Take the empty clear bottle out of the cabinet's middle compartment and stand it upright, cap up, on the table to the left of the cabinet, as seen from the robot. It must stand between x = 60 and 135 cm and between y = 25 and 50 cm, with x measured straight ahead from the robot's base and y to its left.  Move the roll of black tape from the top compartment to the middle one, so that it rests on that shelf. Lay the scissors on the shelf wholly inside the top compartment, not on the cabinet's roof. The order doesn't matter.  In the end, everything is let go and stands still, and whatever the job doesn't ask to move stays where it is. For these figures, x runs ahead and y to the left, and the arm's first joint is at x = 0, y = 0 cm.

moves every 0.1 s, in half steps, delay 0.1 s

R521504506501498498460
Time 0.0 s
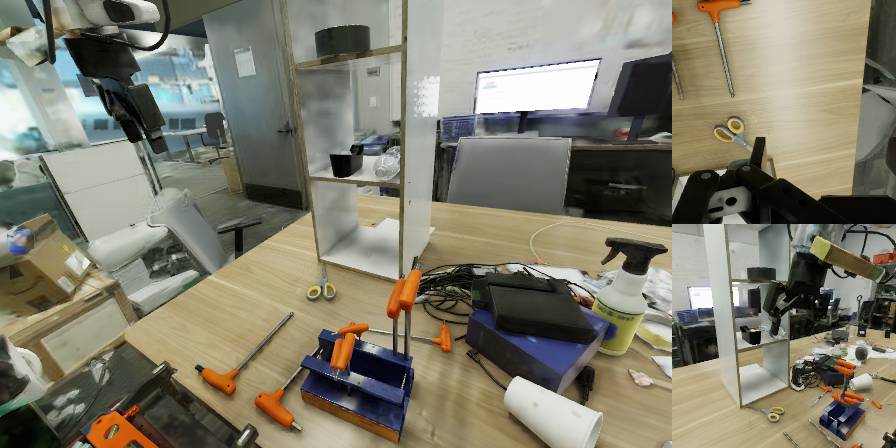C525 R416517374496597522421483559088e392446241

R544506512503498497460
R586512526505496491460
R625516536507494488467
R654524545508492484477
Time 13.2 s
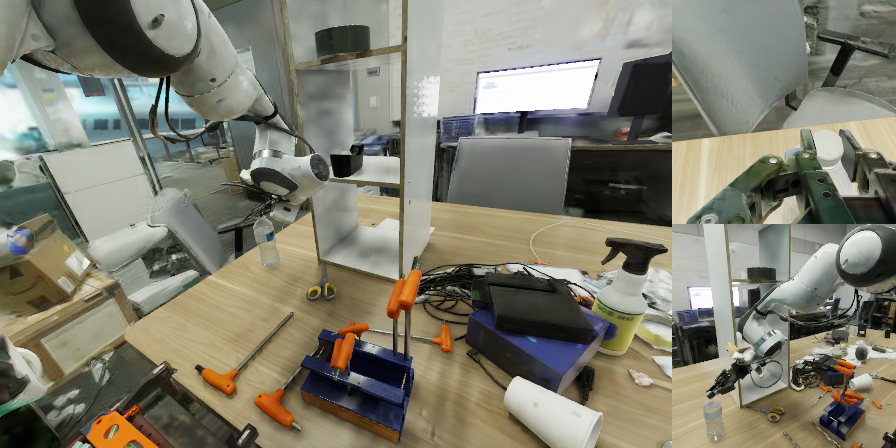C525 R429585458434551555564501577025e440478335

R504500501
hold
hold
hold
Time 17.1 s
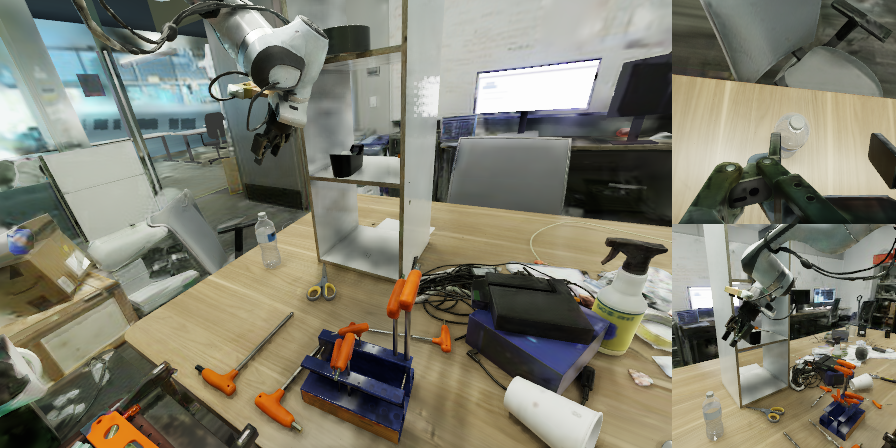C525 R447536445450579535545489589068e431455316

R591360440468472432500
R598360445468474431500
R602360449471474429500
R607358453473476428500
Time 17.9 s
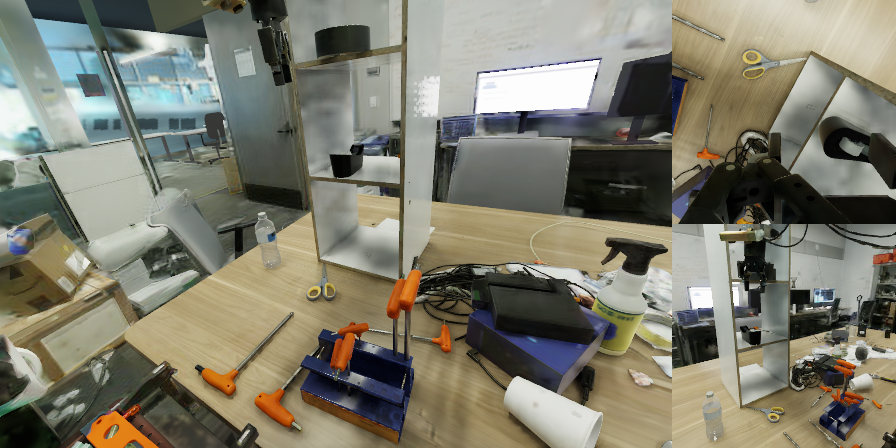C525 R473492428508599509507490599068e425451312

R622356460488472425500
R620360459491472426500
R608376468495472434500
R598392473496474441500
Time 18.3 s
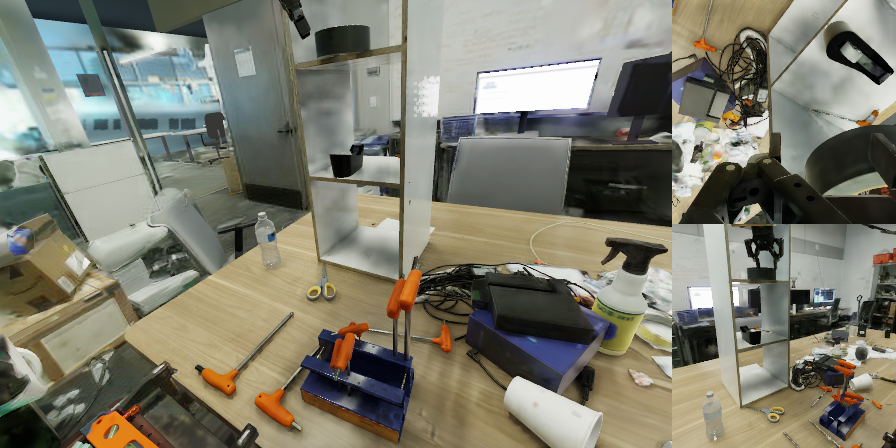C525 R490470422541591509489495599068e423449309

R575424477498480454500
R558446481497486463500
R535472487496492475500
R522486491497496484500
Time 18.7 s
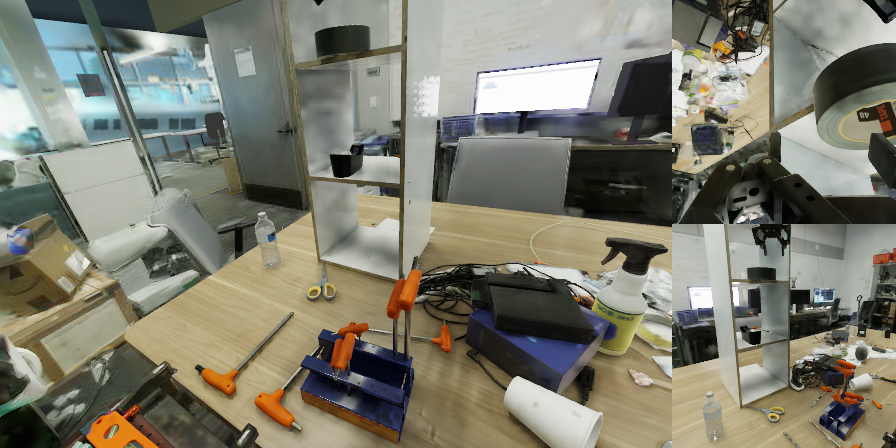C525 R500458419559580515478498598068e422446303

R514494497498498489500
R511494498497498490500
R511492498497500490500
R511492498497500490500
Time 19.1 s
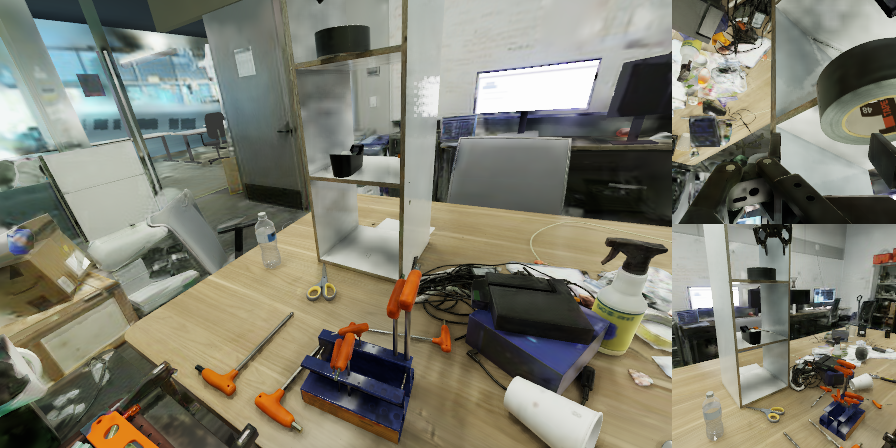C525 R501458419560579515477499597068e421445302

R509492499499500491500
R506496500
R503498499
hold
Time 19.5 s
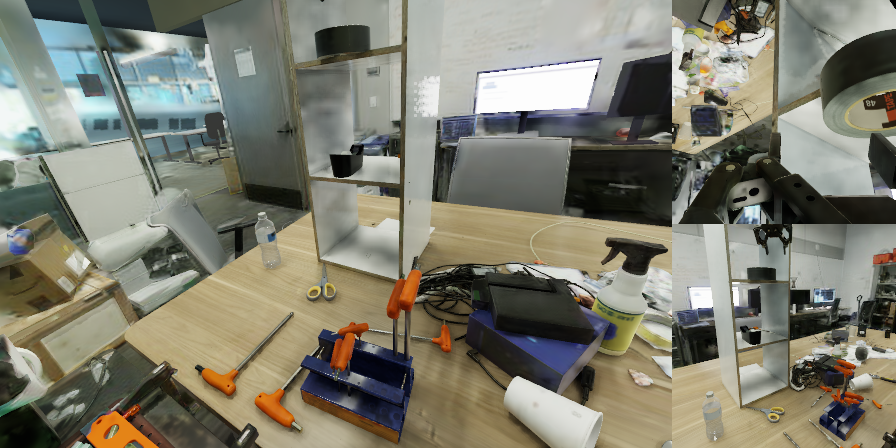C525 R502457419563577515477501597068e421445302

hold
hold
hold
hold
hold
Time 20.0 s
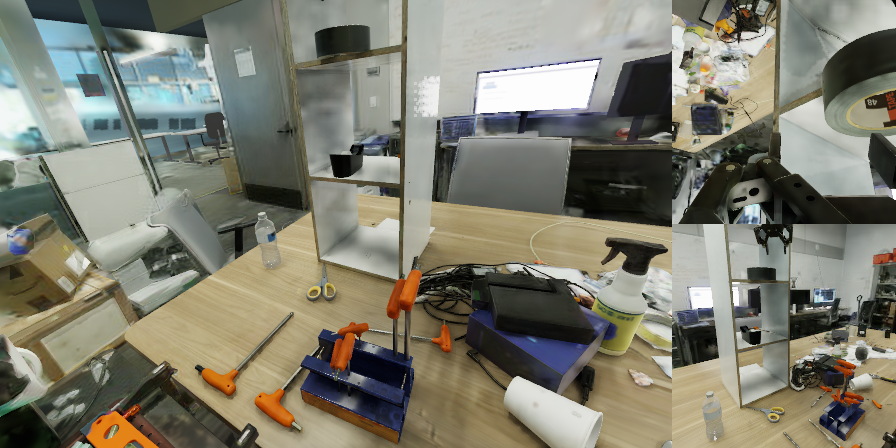C525 R502457418563576515477501597068e421445301

R510512512
R523522524
R535534537
R546544549
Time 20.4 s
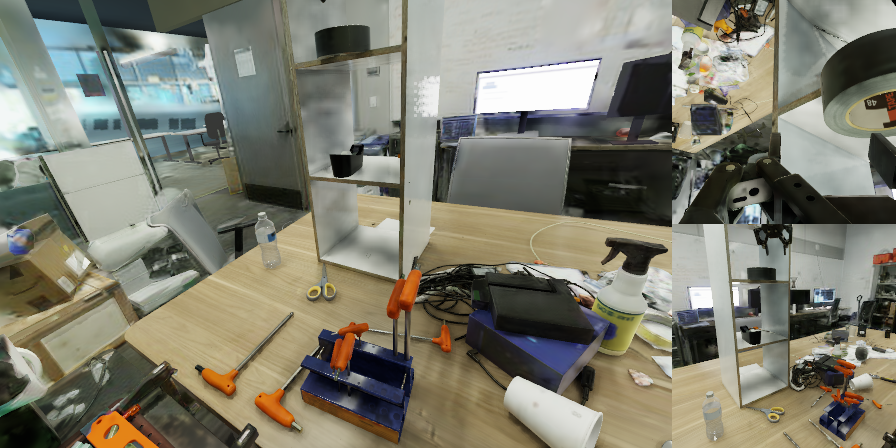C525 R503458419563576515477500597068e421445302

R547550552
R546550549
R536546541
R527540531
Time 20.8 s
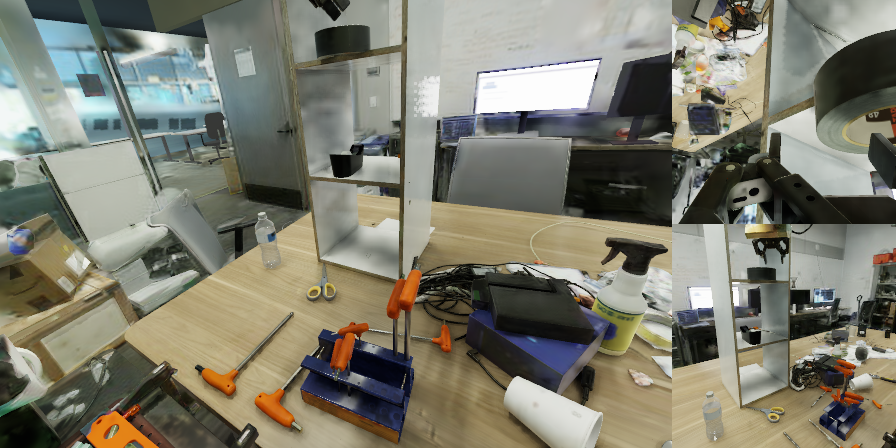C525 R508466424564576514477502597068e423447306

R519534524
R513530516
R511522511
R508516507
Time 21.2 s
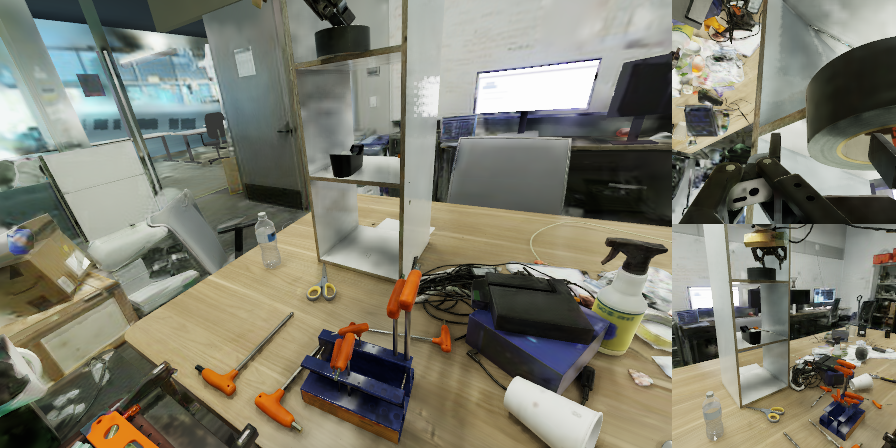C525 R510471427564576514477501597068e424449308

R509508505
R507506505
R507504505
R507504505
R507504505
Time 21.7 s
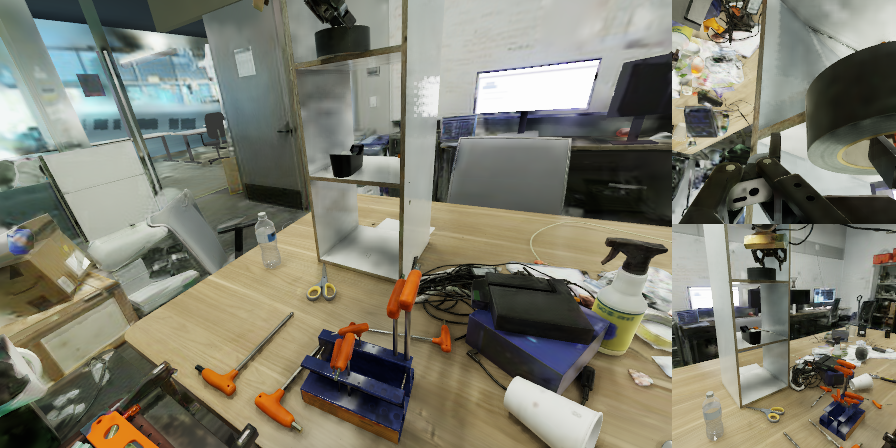C525 R511472427564576514477501597068e424449308

R504504508
R499504508
R497502507
R498498506
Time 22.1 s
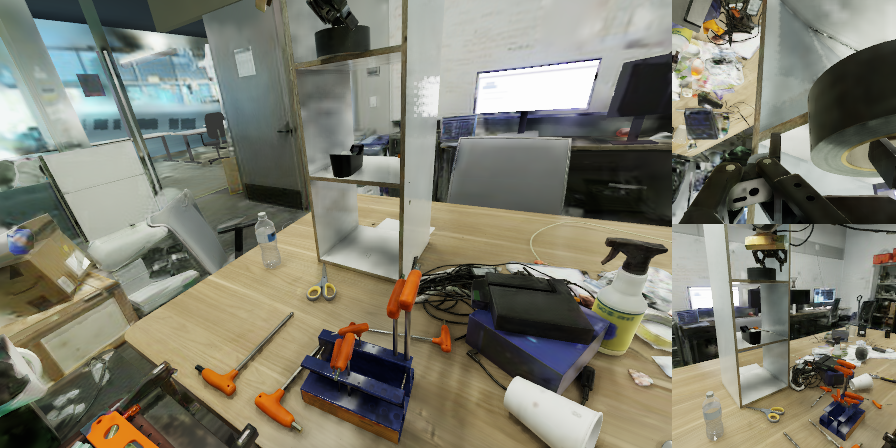C525 R511473427563576514477500597068e425449308

R500496504
R501496503
hold
hold
